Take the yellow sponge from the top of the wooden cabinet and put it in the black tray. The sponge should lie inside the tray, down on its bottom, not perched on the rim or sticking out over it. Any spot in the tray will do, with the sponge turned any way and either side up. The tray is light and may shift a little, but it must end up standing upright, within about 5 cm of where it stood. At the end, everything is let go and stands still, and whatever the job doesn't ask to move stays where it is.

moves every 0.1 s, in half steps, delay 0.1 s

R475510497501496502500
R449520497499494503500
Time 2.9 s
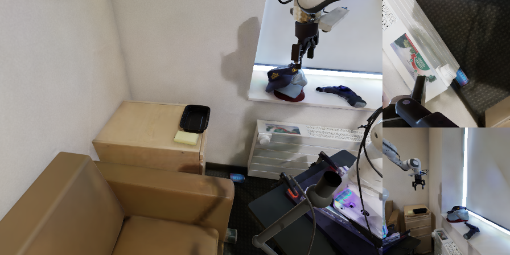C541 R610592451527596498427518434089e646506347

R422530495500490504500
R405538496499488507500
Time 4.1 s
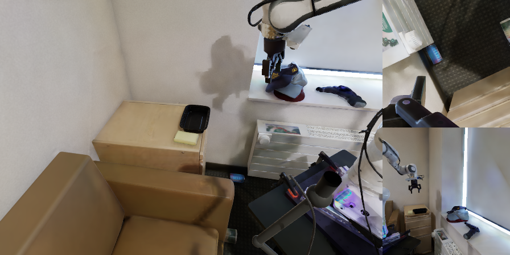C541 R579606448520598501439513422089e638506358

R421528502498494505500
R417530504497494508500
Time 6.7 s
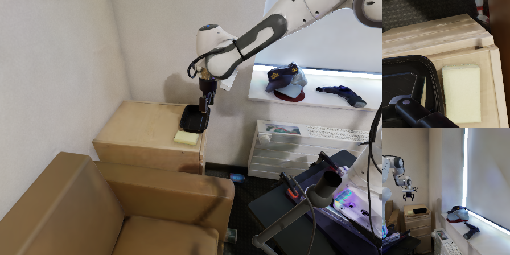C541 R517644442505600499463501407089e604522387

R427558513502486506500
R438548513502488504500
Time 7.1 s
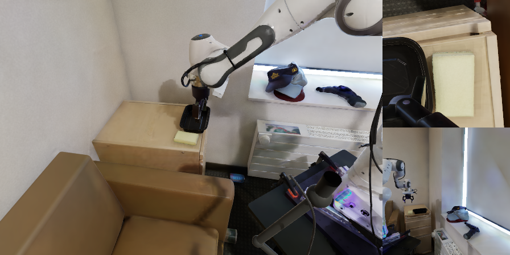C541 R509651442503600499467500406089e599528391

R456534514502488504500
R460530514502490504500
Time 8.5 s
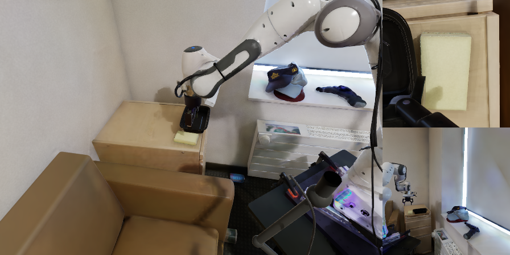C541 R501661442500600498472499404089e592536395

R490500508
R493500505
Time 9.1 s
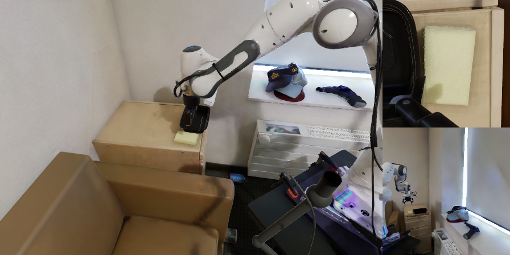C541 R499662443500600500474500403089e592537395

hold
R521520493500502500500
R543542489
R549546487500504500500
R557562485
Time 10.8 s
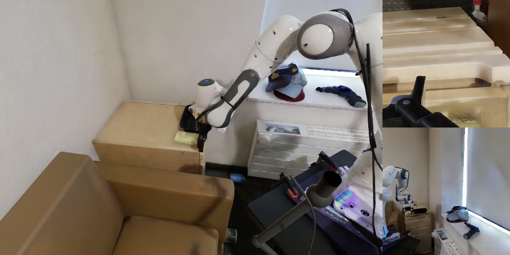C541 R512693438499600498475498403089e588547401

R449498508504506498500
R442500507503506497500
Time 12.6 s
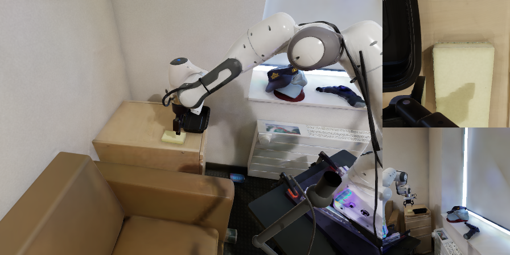C541 R486673449499600503474503404089e582553399

R480500499493502499500
R480500499493502499500
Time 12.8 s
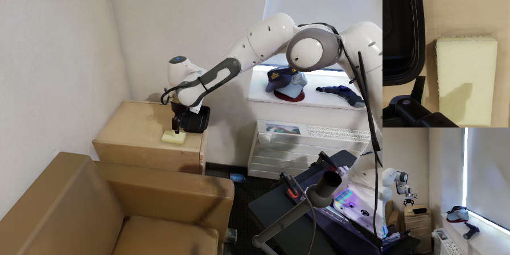C541 R485673449499600503474503404089e582554399

R480500499493502499500
R478498500493502499500
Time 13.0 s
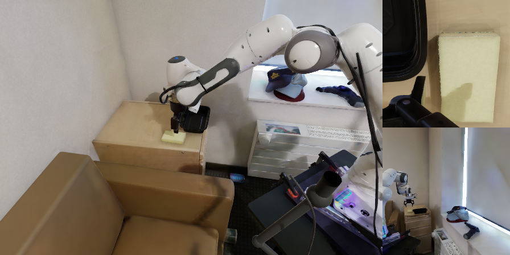C541 R484673450499600503473502404089e581555399

R478498498493502499500
R481498495493502499500
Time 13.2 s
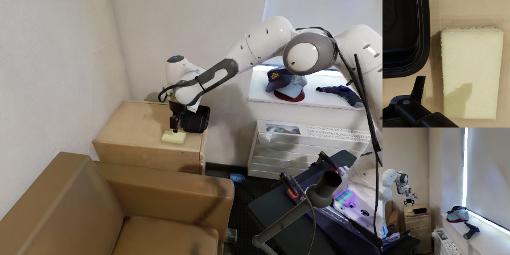C541 R482673451499600503473502404089e580557400

R485500491493502499500
R490500487493502499500
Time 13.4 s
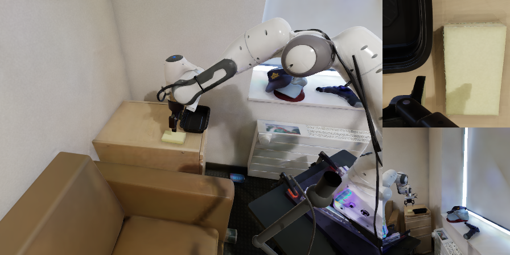C541 R482673452499600503473502404089e580558400

R494498485493500499500
R496498484493500499500
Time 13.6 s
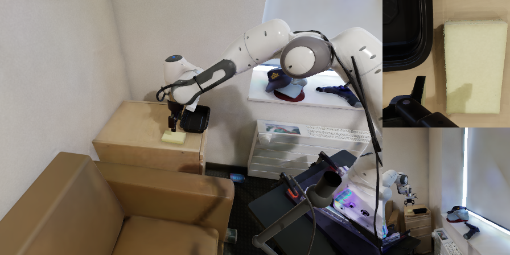C541 R481673452499600503473502404089e580559400

R498496484492500497500
R499496487
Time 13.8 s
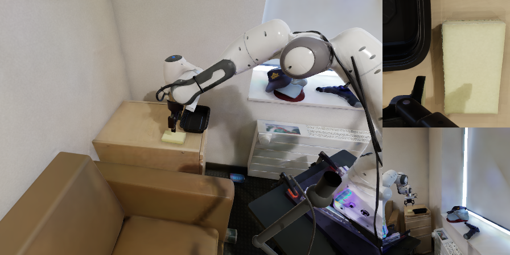C541 R481673451499600501473501404089e580559400

R500498494
hold
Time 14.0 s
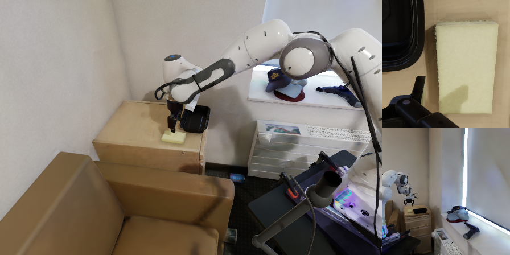C541 R481672450500600500473500404089e579559400

hold
R502502504
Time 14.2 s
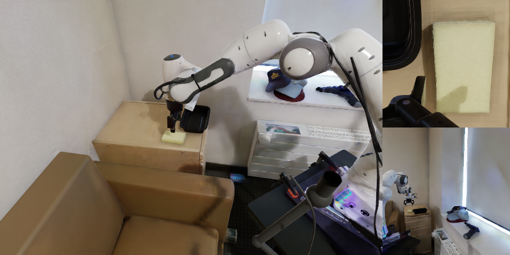C541 R480672450500600499473499404089e579560400

R502502504
hold
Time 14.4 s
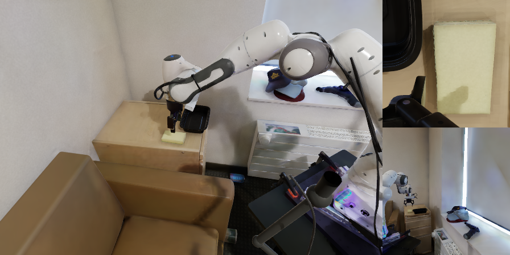C541 R480673450500600499473499404089e579560400

hold
hold
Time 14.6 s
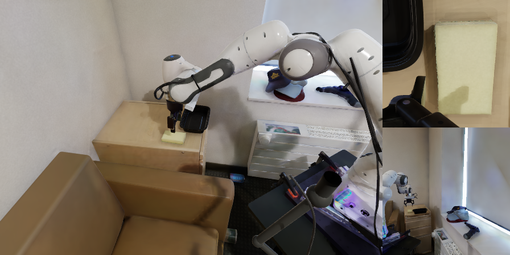C541 R480673450500600499473499404089e579560400

hold
R489526505500496500500
R479550511500492500500
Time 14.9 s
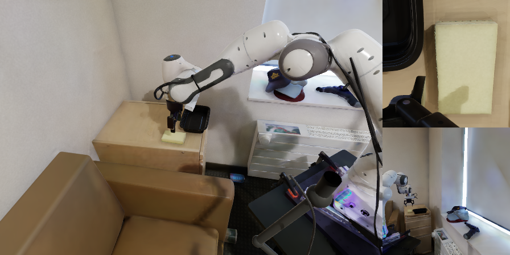C541 R480673450500600499474499404089e579561400

R469568515501490502500
R472562516501492502500
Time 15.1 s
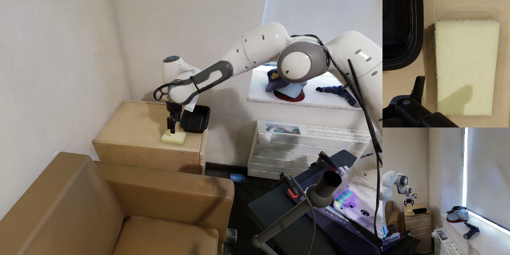C541 R479677451501600499476499403089e577564400

R477560514
R484550513
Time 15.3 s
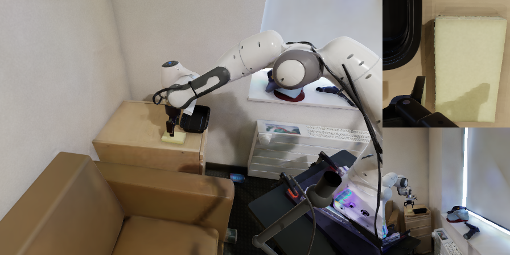C541 R478682451500600498477499403089e576569400

R489542511
R491536510
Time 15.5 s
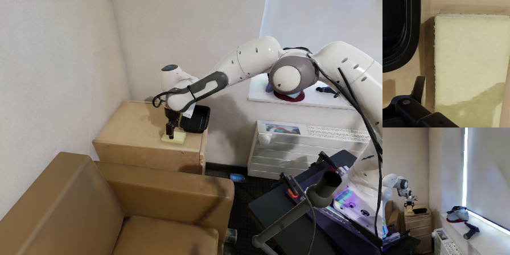C541 R477685451500600498478498403089e576572400

R493530509
R493526509
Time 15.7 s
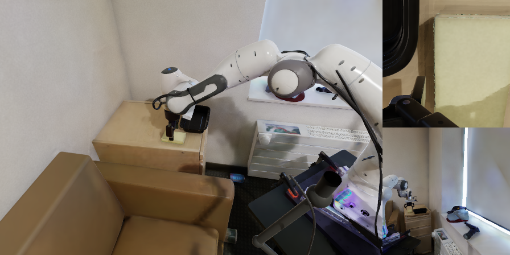C541 R477687451501600498478498403089e575575400

R493522509
R493520509
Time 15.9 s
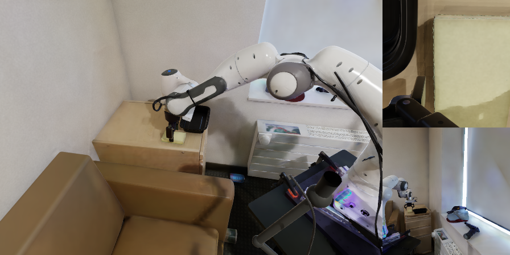C541 R477689451501600498478498403089e575576400

R493520509
R493520509
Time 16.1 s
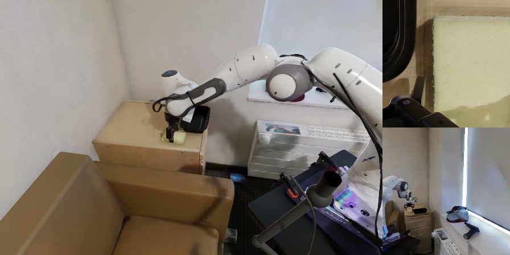C541 R477690451501600498478498402089e575578400

R493514509
R493510509
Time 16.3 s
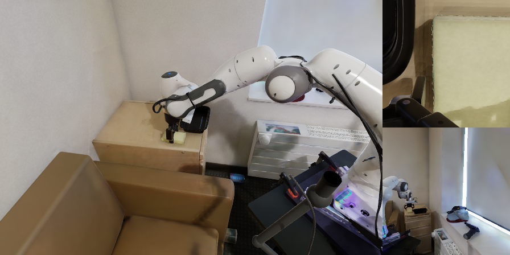C541 R477692451501600498478498402089e574579400

R494504511
R496502510
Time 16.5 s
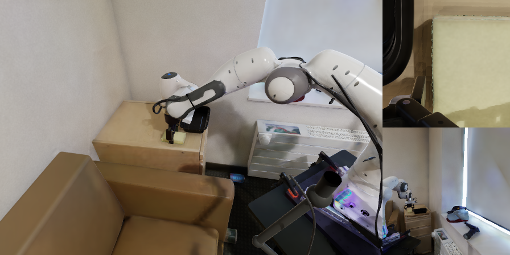C541 R477692451501600498478498402089e574580400

R496502510
R497502508
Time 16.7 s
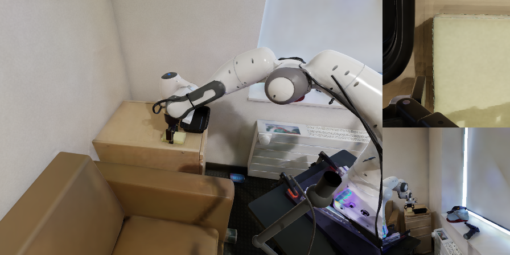C541 R477692451501600498478498402089e574580400

R497502508
R498502505
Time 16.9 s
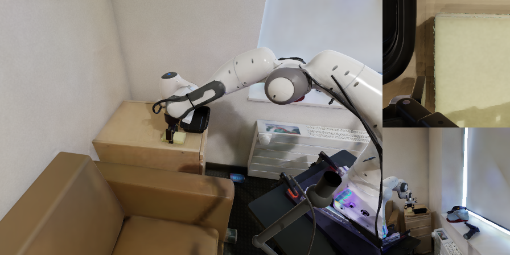C541 R476692452500600498478498403089e574580400

R498502505
R498502505
R498502505
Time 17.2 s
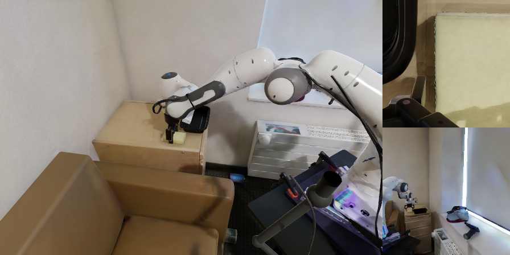C541 R476693452500600499478499402089e574580400

hold
hold
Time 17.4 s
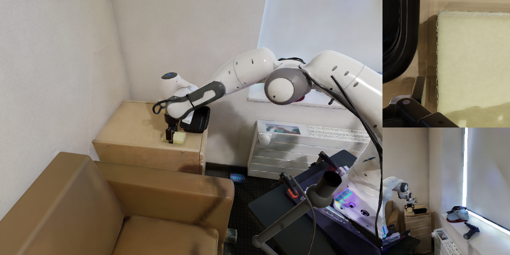C541 R476693452500600499478499402089e574580400

hold
hold
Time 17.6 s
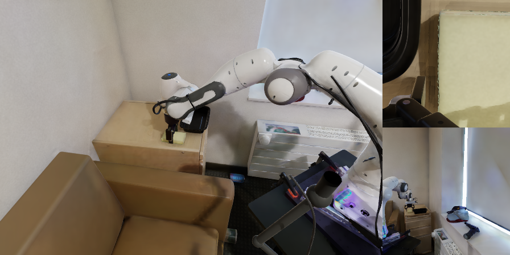C541 R476693452500600500479500402089e574580400

hold
R500498500500500500460
R502498499500500500460
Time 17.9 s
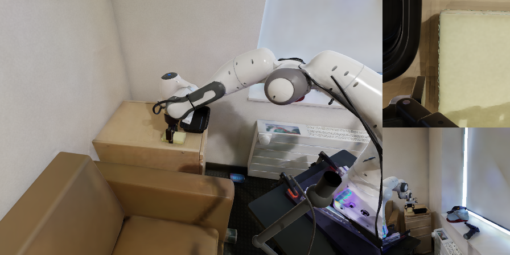C541 R476693453500600500479500402086e574580400

R502498499500500500460
R501498497500500500460
